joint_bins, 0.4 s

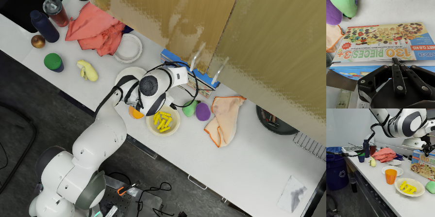R joints -10 20 -5 -111 -1 166 5, 732 -202 170, 55 -19 -81, 32 95 -1, 0. Camera 295 -286 1460, 19 7 -98, 36 -93 0

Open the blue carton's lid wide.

127 128 129 131 129 126 126 0
